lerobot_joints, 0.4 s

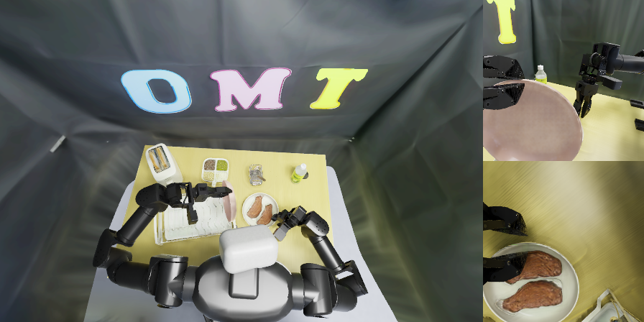R joints 2 -41 17 -121 44 -21 87, 301 -167 59, 6 25 -97, 59 77 23, 27. L joints -10 63 -10 -122 -11 -36 -44, 370 82 336, 23 -87 -44, -18 40 -90, 4. Camera 46 9 1357, 43 3 -90, 6 -100 0
{"right_j1.pos": 2.1, "right_j2.pos": -40.6, "right_j3.pos": 17.1, "right_j4.pos": -121.4, "right_j5.pos": 44.3, "right_j6.pos": -20.8, "right_j7.pos": 87.3, "right_grip.pos": 29, "left_j1.pos": -10.4, "left_j2.pos": 63.1, "left_j3.pos": -10.1, "left_j4.pos": -122.4, "left_j5.pos": -11.2, "left_j6.pos": -36.2, "left_j7.pos": -43.6, "left_grip.pos": 4}

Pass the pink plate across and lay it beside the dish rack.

{"right_j1.pos": -7.9, "right_j2.pos": -50.2, "right_j3.pos": 17.3, "right_j4.pos": -136.3, "right_j5.pos": 38.1, "right_j6.pos": -19.5, "right_j7.pos": 97.3, "right_grip.pos": 43, "left_j1.pos": -29.9, "left_j2.pos": 52.9, "left_j3.pos": -24.5, "left_j4.pos": -134.0, "left_j5.pos": -8.6, "left_j6.pos": 8.9, "left_j7.pos": -63.4, "left_grip.pos": 0}
